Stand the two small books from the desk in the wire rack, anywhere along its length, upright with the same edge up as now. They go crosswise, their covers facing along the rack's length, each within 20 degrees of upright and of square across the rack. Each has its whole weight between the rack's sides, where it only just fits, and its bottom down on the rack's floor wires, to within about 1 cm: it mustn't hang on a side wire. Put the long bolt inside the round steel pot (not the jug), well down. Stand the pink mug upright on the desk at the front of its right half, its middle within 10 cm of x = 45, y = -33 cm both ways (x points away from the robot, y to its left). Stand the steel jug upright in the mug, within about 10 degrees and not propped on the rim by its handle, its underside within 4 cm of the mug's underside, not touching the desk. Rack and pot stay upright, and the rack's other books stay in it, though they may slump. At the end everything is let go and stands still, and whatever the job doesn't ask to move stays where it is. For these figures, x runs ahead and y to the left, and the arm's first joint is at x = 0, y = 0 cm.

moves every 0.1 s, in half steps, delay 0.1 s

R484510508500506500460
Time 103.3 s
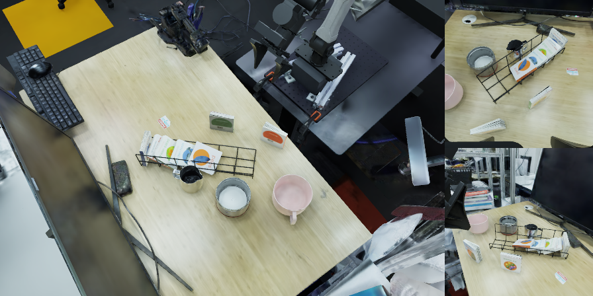C564 R537740433446566448429499571073

R468520516500514500460
R446536527500522500472
R434554535502528498494
R432572537506530496510
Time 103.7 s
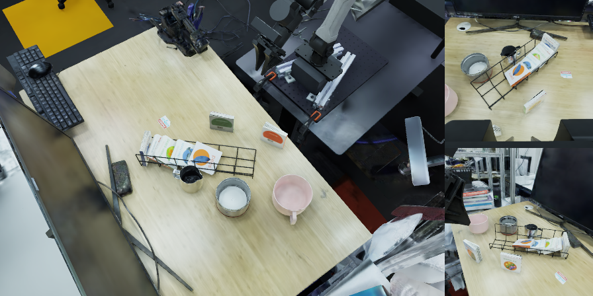C564 R532739435441563449434498575028

R430586537508534492500
R428588539506536492500
R423586543506538492500
R444570533504530494500
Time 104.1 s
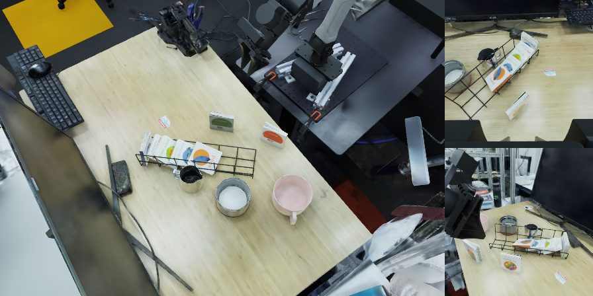C564 R521746440434563459445498584032

R444570531504530494500
R444574535504530494500
R431584543504536492500
R450578539504530492500
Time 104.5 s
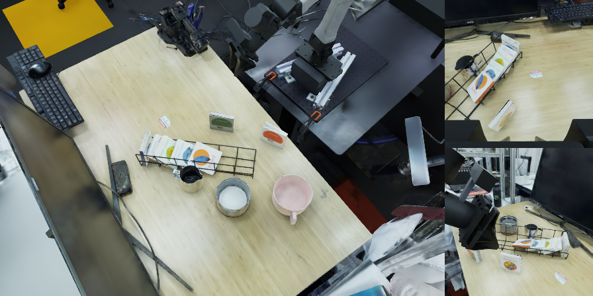C564 R511750444429562467457498590032

R452578539504530492500
R448576539504532492500
R433582545504536492500
R450576539504530492500
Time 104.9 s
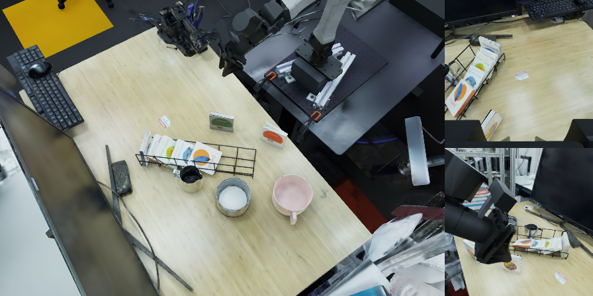C564 R502757448426563477469498595032

R448566537502532494500
R440554535502532500500
R428562541502538500500
R442552537502530498500
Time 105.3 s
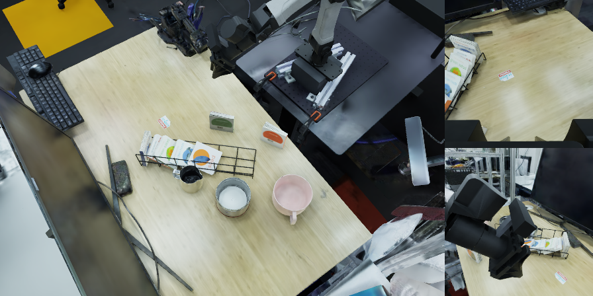C564 R493767454424565489483497599032

R442550537500532498500
R438548537500534500500
R424554541500538502500
R444554537502530500500
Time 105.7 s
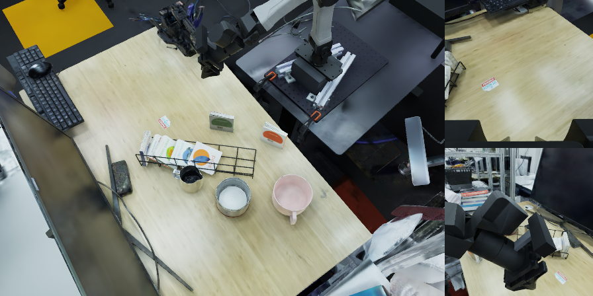C564 R483772458423564499497497600032

R448558541502532498500
R444558541502534498500
R429560545500538498500
R448556539500532498500
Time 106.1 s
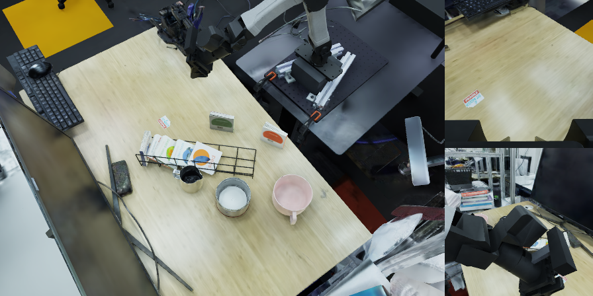C564 R475777462423564508508497600032

R455562547502532496500
R455564551502536496500
R441568557502540496500
R463562548502532494500
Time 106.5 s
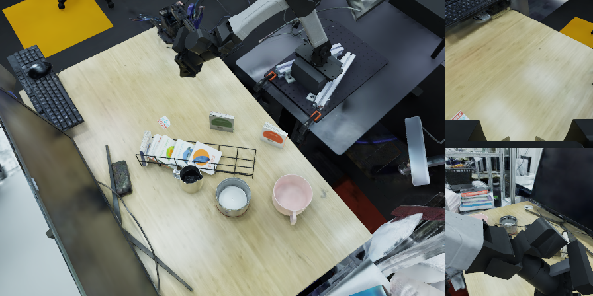C564 R463782467424562520524498597032

R473566558502534492500
R477570566504536490500
R467574572504540490500
R475582586504542486500
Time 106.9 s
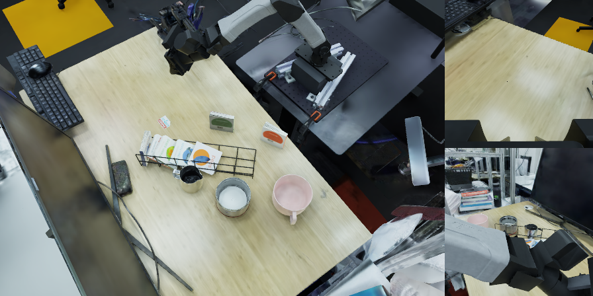C564 R455785473425560529536500593032

R487588596504544484500
R495586594504544484500
R501580596502544484500
R505578598502542484500
